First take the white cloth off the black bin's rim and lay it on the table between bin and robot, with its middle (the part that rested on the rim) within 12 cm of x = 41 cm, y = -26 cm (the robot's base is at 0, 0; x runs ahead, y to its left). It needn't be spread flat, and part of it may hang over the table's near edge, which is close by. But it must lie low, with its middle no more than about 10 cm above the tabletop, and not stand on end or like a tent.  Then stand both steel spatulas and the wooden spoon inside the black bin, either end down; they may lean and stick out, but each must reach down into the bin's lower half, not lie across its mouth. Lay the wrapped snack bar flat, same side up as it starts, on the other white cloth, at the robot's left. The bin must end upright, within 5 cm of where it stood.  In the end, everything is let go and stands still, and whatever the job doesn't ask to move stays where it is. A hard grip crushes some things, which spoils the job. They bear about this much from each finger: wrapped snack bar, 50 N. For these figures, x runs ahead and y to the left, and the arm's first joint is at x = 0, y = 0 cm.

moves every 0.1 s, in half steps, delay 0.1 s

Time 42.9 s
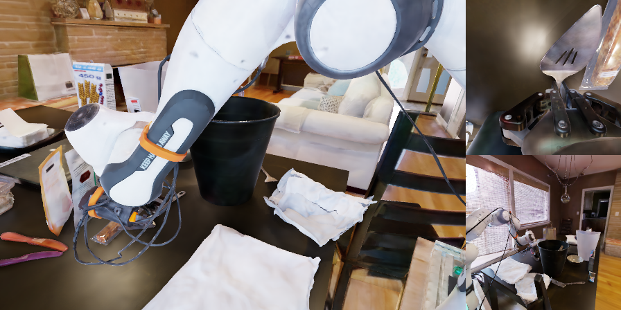C524 R452613409518589543407502536011e536489340

R491308489487460503490
R505286490484452503490
R515278493483446504490
R531278500481442503490
R544282505480440504490
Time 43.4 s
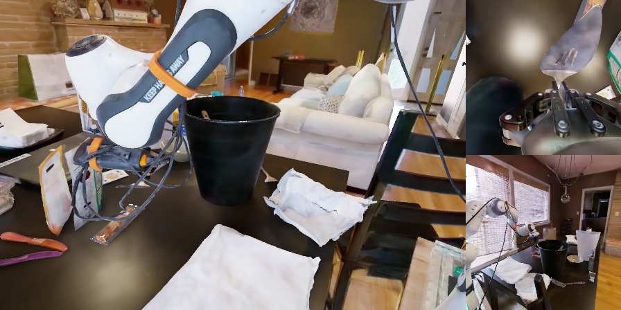C524 R450581409505592539400502507011e548473341

R557290511479438503490
R566296515479436503490
R576304521480434501490
R583312526480434501490
R592322534480432498490
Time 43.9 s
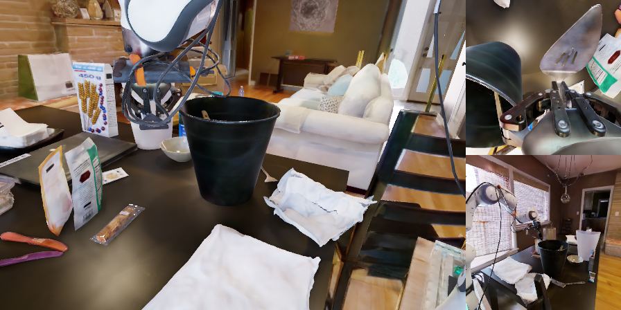C524 R460548413492597524406501467011e568457344

R600332540480432498490
R610346551480430496490
R615356560479428494490
R624380570481424490490
R629402579481422487490
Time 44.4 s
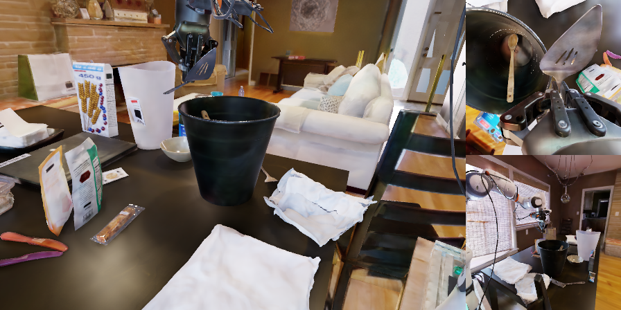C524 R482525421491600503429496429011e581451345

R632450587483418483490
R632488590483416477490
R613548585489420475490
R592594579494422471490
R566632567504430470490
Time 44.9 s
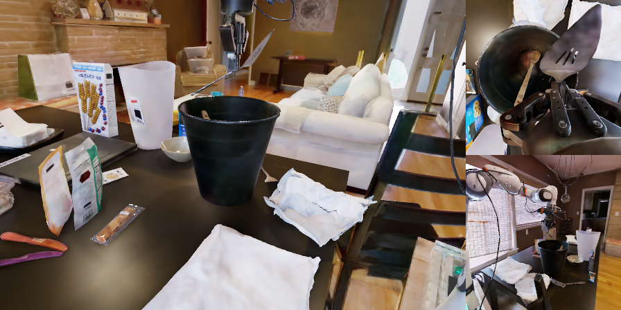C524 R506527432505599488474490404011e582453351

R551652554509438471490
R531656542515448477490
R517652535518454482490
R505636527520462486490
R497622524518466490490
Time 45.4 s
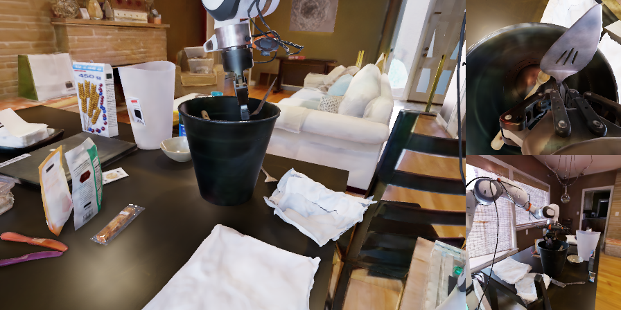C524 R513560436523597493505491401011e574458357

R491604523518474493490
R488592526517478496490
R488576529517484498490
R486566530516486500490
R488550532514490501490
